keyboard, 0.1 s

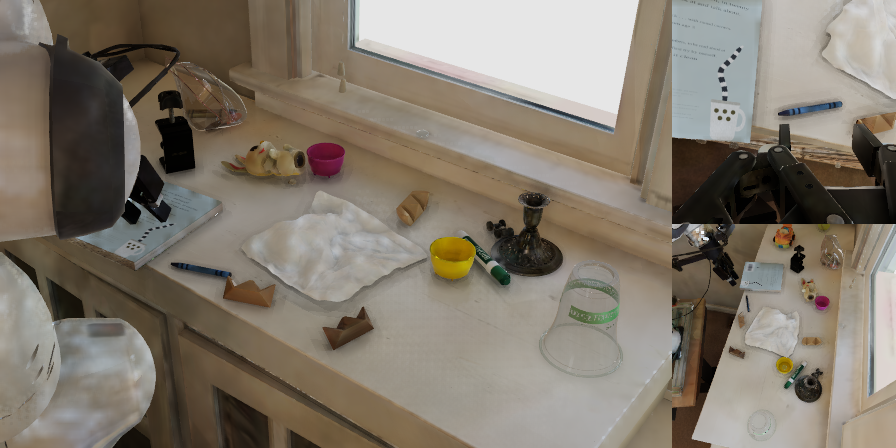R -232 596 954, 50 83 26, 82 -35 -45, 50. Camera 696, 0 54 84, 100 0 0

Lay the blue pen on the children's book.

> d6 f2 s1 i1 e9 j4
